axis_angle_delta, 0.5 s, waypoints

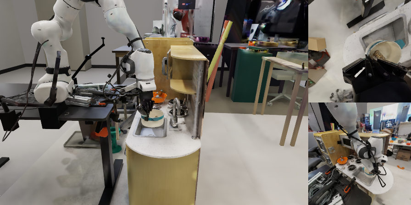R 539 -196 111, 2 0 -100, 42 91 1, 3. Camera 664 -1162 564, -8 93 -35, 100 9 0

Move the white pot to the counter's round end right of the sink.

position: 2.0 -10.6 -1.3; rotation: -0.07 0.38 0.92 4.1; gripper: 0.0
